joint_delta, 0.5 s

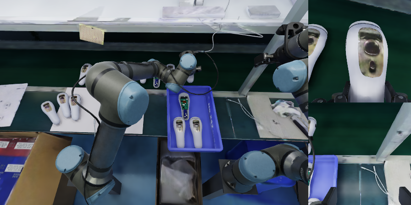R joints -72 -55 -112 -79 84 16, 373 -437 415, 45 1 -90, 1 -100 0, 87. L joints -128 -126 -89 -21 100 -40, 585 -170 143, 57 -20 -80, 1 -97 25, 50. Camera -190 11 953, 55 4 -83, 4 -100 -2

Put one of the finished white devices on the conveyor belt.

L552480531500469549460
